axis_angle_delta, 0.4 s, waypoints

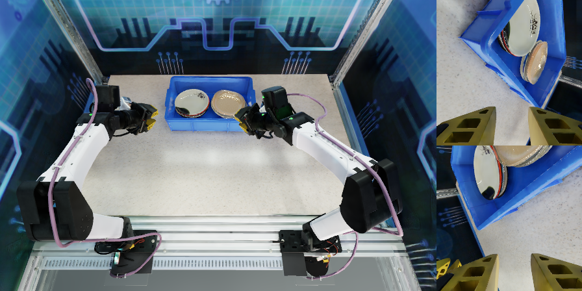R 367 -73 184, 49 59 -64, -38 -52 -77, 27. L 376 223 192, 57 -49 -66, 51 -41 75, 28. Camera -113 0 846, 50 0 -87, 0 -100 0

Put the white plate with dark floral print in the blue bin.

right position: -1.0 -0.6 -1.2; rotation: 0.22 0.95 0.21 2.1; gripper: 2.8
left position: 0.1 0.0 0.1; rotation: -0.88 -0.03 -0.48 0.4; gripper: 2.8
